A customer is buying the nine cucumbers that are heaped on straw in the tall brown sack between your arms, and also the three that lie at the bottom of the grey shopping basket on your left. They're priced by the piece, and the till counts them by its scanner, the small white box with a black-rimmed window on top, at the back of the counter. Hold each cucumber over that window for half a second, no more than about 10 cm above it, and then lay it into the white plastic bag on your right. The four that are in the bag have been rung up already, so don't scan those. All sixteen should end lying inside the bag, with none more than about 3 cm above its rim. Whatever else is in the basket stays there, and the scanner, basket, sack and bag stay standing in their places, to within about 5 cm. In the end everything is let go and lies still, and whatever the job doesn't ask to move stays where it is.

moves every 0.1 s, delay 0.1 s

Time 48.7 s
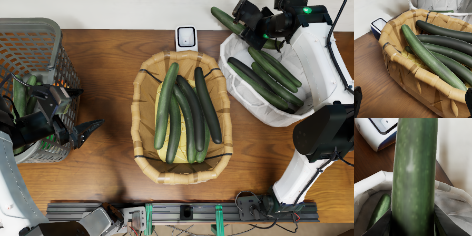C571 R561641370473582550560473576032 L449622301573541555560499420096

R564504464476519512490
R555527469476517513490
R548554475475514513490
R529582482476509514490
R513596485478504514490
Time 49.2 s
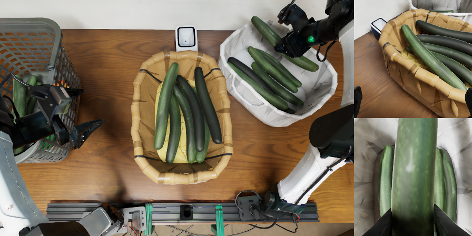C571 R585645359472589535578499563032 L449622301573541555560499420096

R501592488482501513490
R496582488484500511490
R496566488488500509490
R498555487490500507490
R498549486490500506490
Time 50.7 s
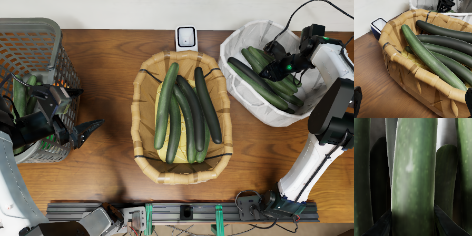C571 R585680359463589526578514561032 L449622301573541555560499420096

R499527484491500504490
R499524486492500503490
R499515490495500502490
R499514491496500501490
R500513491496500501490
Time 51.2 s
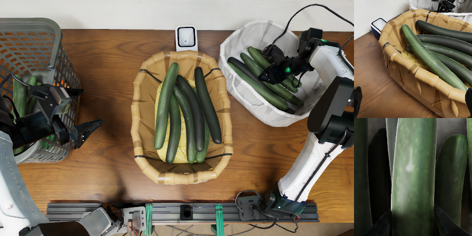C571 R585683357461589523577518561032 L449622301573541555560499420096

R501511493496501501490
R501511493496501500490
R501511493496501500490
R501505498498500500514
R501498502501500499513
R501498502501500499511
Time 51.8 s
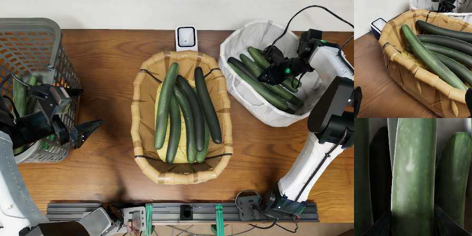C571 R585684357461589522577519561038 L449622301573541555560499420096

R500495502
R500487503
R501478503502500497500
R501456504503500496500
R502434508506500494500
R502413512511501491500
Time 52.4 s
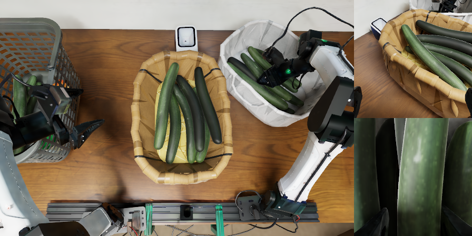C571 R584682354459590518577523560043 L449622301573541555560499420096

R501399512513501489500
R491395507514504489500
R478400502513507489500
R457418490510512492500
R446431483509517494500
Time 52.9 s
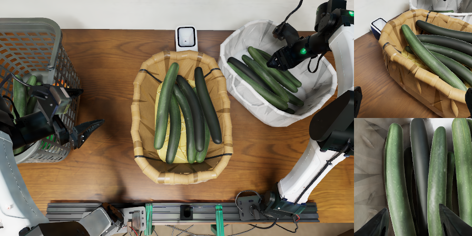C571 R581653355466591525580513559043 L449622301573541555560499420096

R438449473506521497506
R436463470504525499506
R436475469503527501506
R438479469503529501500
R440480469503530501500
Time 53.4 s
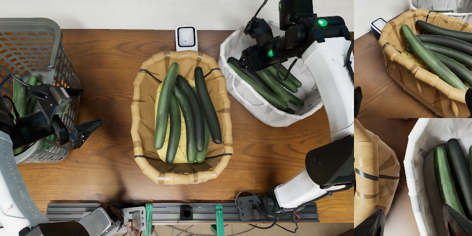C571 R548640343472590535589511544052 L449622301573541555560499420096

R441480471505531502500
R442481473507532502505
R444481473507533502505
R445483475508534503505
R445485478509534504500
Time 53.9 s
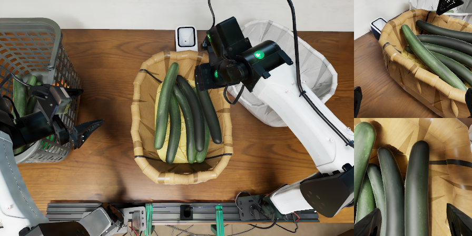C571 R521640330481590539597511522057 L449622301573541555560499420096

R447492482510534504500
R449501485509533504500
R460504490509530503500
R468502495510526504500
R480495500511521504500
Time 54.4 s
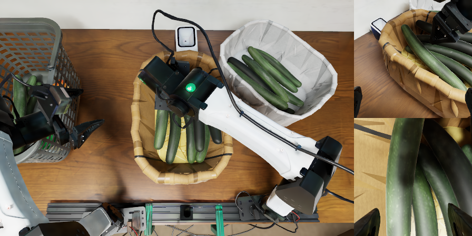C571 R497647318493589544599511494059 L449622301573541555560499420096

R487489502510516504500
R493483505510511503500
R497481506509508503505
R498481506509505502500
R498481505508504501500
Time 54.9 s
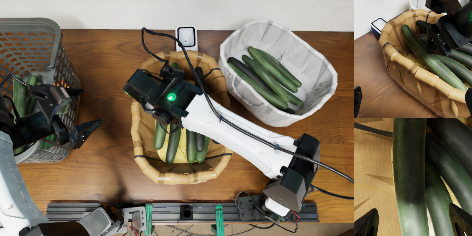C571 R493650317497588547597513481063 L449622301573541555560499420096

R498482505508503501500
R498482505508503501500
R499485504507502500500
R500487503505502501500
R501491502503501501500
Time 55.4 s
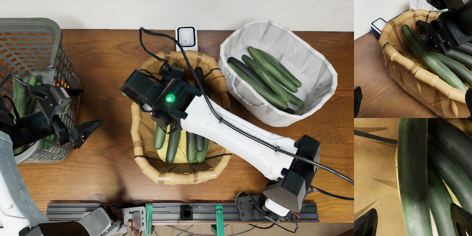C571 R493647318498585552597515480063 L449622301573541555560499420096

R501494501
R500495500
R500496500
R500496499
R500497499
R500497499
R500497499
R500497499
R500497499
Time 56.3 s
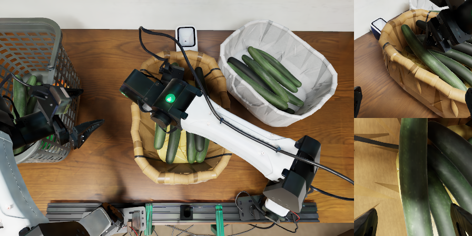C571 R493646318498585553597515479063 L449622301573541555560499420096

hold
hold
hold
hold
R498510505499500496500
R497518510498500493500
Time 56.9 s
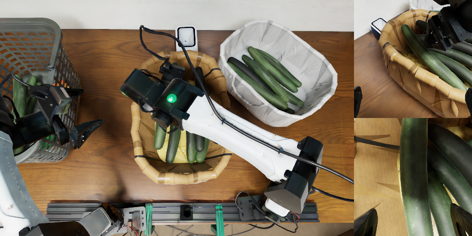C571 R493645318498584554596516479063 L449622301573541555560499420096

R497529515498500492500
R499541518497500490500
R501543518497500490500
R504538519498500492500
R506533517499501494500
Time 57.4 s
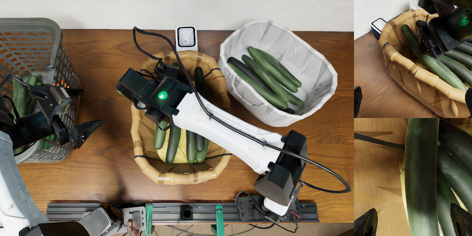C571 R490650321500585553597512481063 L449622301573541555560499420096

R507529513499501494500
R509532509497501492500
R509533509497501492500
R509535510497501493500
R509533509497501493500
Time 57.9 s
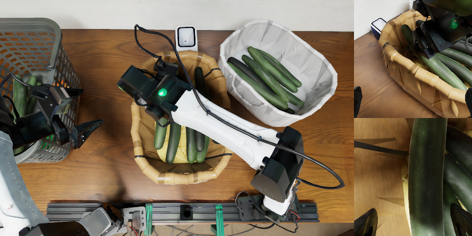C571 R489653325499584554597514481063 L449622301573541555560499420096

R509533508497501493500
R508533508497501493500
R509534508496501493500
R509533507496501493500
R509530505496501493500
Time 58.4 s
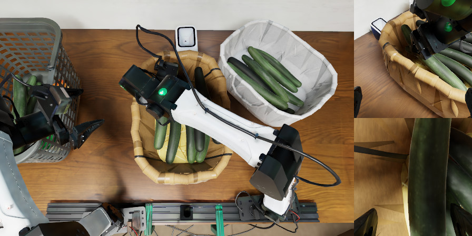C571 R490654326499584554597513481063 L449622301573541555560499420096

R508529504496501493500
R507528503497501494500
R507528503497501494500
R508527503497501494500
R507522503497501494477
